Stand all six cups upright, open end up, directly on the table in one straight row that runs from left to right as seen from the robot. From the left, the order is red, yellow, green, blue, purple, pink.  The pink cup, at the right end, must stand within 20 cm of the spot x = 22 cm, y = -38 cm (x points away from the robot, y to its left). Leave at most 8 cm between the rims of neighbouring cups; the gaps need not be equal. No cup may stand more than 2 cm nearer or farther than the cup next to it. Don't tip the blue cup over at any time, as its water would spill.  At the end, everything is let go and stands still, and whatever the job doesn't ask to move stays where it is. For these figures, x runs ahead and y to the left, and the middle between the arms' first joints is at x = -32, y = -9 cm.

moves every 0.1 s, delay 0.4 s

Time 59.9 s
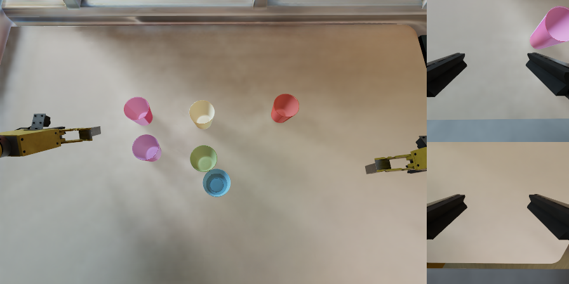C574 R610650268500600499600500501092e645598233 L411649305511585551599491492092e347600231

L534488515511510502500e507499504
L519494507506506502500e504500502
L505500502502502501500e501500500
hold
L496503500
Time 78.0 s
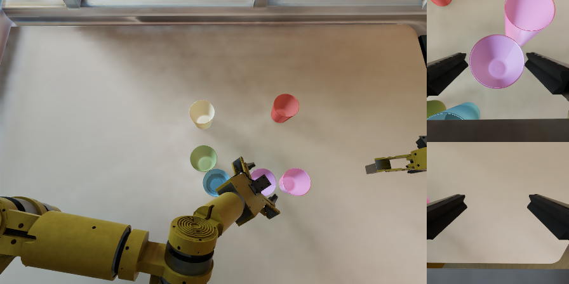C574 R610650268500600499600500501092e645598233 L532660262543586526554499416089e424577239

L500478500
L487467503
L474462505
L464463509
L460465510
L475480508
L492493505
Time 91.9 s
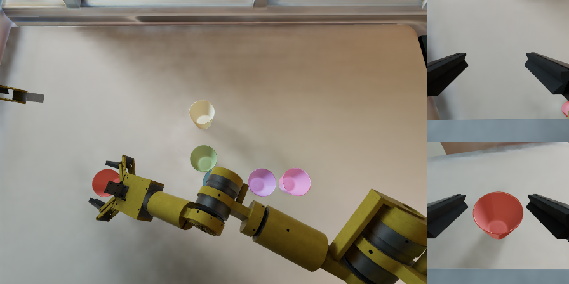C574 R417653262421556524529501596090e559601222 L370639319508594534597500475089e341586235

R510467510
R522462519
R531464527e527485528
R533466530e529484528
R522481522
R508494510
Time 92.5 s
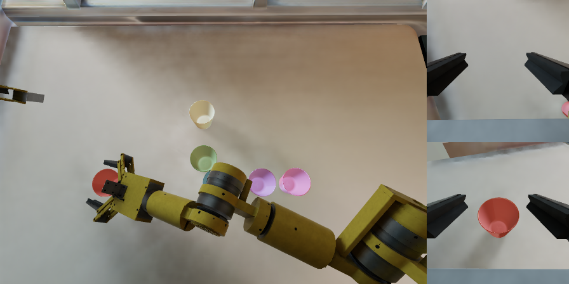C574 R422644263421557522529502596090e562599226 L370639319508594534597500475089e341586235

hold
hold
hold
R528513531498507495500e511495508
R598537596493522485500e537486523
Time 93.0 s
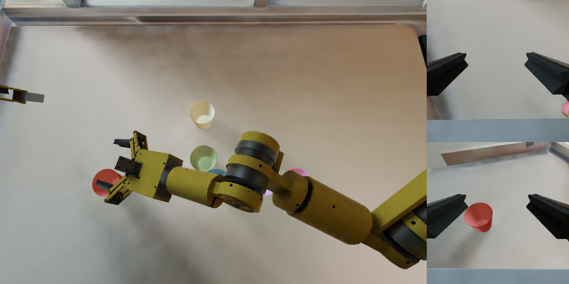C574 R430634272421556524529501596090e571594235 L370639319508594534597500475089e341586235

R583528581495518488500e531489519
R609521592495524488500e541485520
R613518582493525488500e540484518
R572507554498515493500e527489511
R517499513500503499500
hold
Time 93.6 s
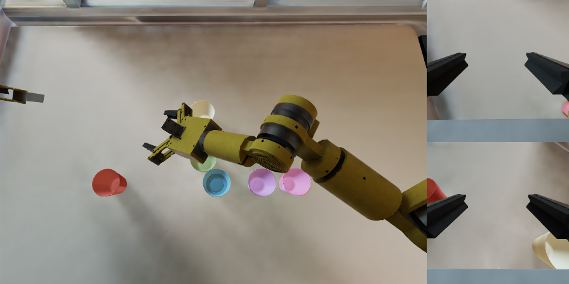C574 R460646298438570534551503586090e581591240 L370639319508594534597500475089e341586235

hold
hold
hold
R501506500
R503512501
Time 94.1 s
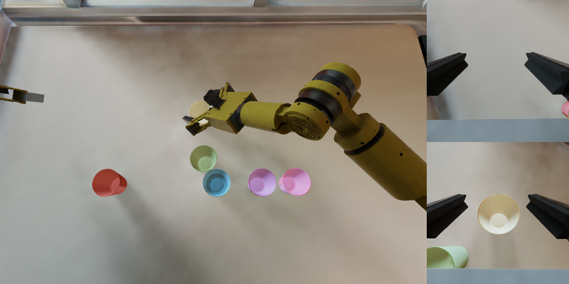C574 R483650315450577541565501576090e590588244 L370639319508594534597500475089e341586235

R503512501
R502513500
R501514499
R500516499
R500514499
R500508498500500500472
R500503499500500500472
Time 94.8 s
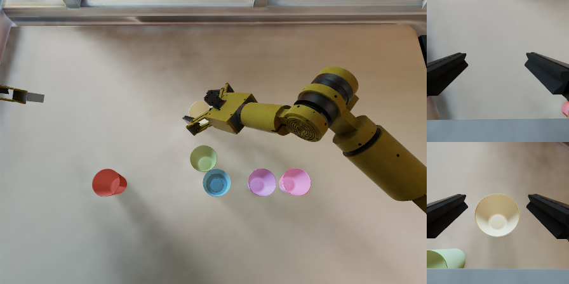C574 R483653316449576542564501576090e590590244 L370639319508594534597500475089e341586235

R500501500500500500480
R500501500500500500490
R500500499500500500490
R500500499500500500490
R500489500
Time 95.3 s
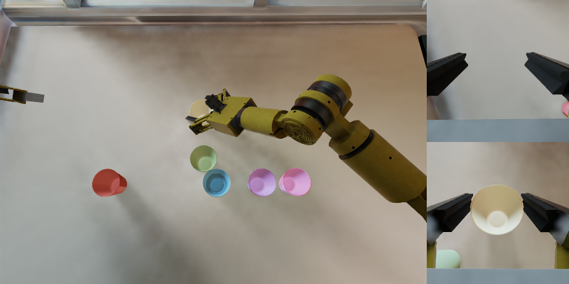C574 R484657316450576542565501576074e590591243 L370639319508594534597500475089e341586235

R500479500
R490471486
R480467473
R484479481
R493491495
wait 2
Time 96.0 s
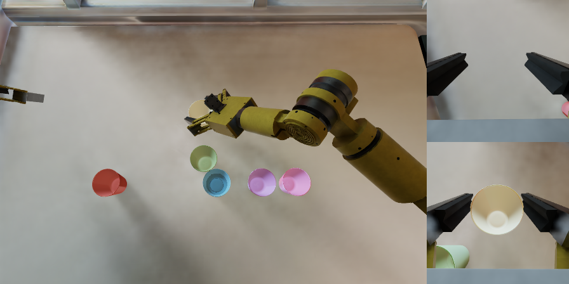C574 R482651312451577541566502575074e590589244 L370639319508594534597500475089e341586235

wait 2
R475506473500494500490e487504495
R424516411500480499490e459510483
R391517358499469500490e438513470
R428508402499480501490e458509479
R458502436499488501490e474505484
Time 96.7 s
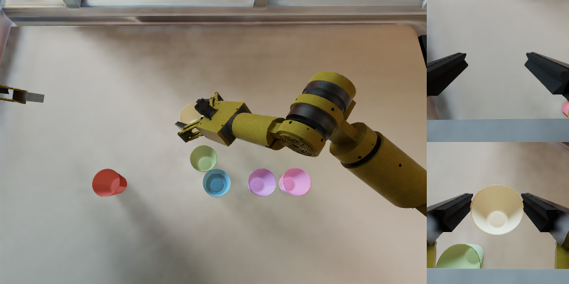C574 R478647307450576541564501577074e586588243 L370639319508594534597500475089e341586235

R481502468500494500490e487502492
R491500484
hold
hold
hold
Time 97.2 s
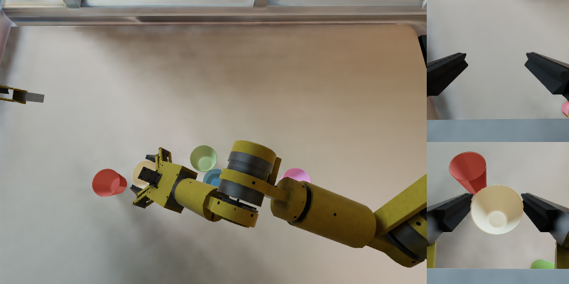C574 R445651265439576523536501593074e570591235 L370639319508594534597500475089e341586235

R500506500
R501512501
R502513501
R501510500
R500507500
R500503499500500500518
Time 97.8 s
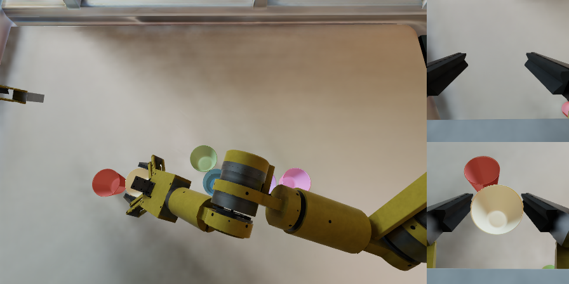C574 R443651262438575522535501594074e568592234 L370639319508594534597500475089e341586235

R501501499500500500518
R501500500500500500514
hold
hold
hold
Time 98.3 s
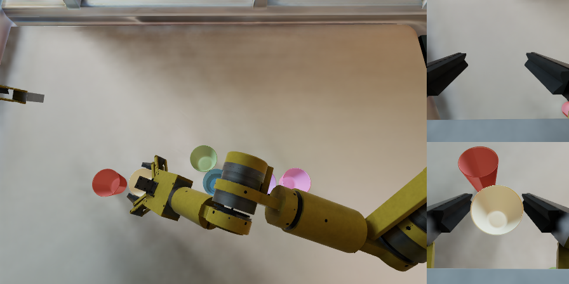C574 R444655262438576522535501594081e569594234 L370639319508594534597500475089e341586235

hold
R500490500
R500478500
R512475504
R524473510
R531475515
R532476515
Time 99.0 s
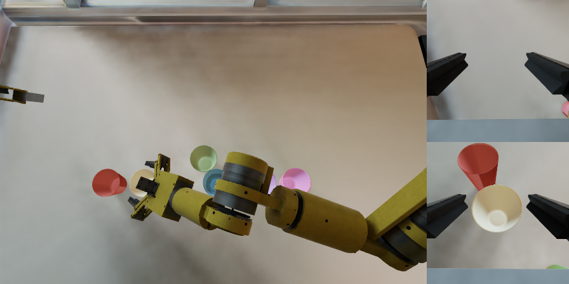C574 R445654262439577522535501594090e571593235 L370639319508594534597500475089e341586235

R520485511
R507495506
hold
hold
hold
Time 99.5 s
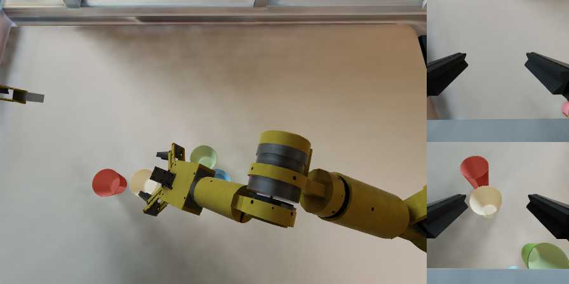C574 R456642266439576522535501594090e579589241 L370639319508594534597500475089e341586235

R529511515498506495500e512498505
R586528539493518486500e534494513
R600528544493521485500e541493513
R555512526498511493500e524496507
R514502508500503499500
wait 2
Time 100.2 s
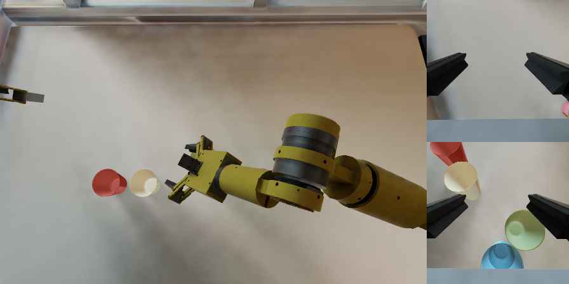C574 R484650278456586526553502585090e587587244 L370639319508594534597500475089e341586235

hold
R499506500
R499512500
R499515499
R500516499
R500516499500499499500
